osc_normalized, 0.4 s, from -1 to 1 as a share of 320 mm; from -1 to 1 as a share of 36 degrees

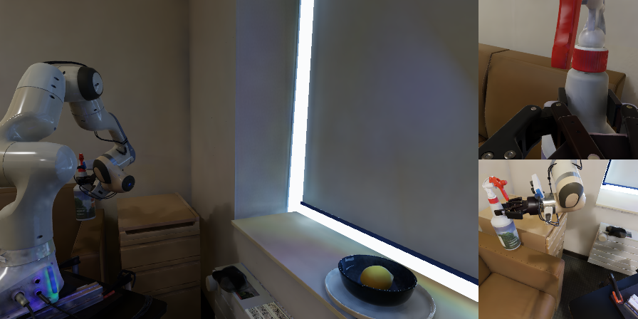R 515 488 228, 14 99 -5, 99 -14 -1, 43. Camera -398 -782 516, 89 43 -14, 43 -90 0

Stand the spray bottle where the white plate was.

[0.001, 0.000, 0.001, 0.000, 0.000, 0.000, 0.94]
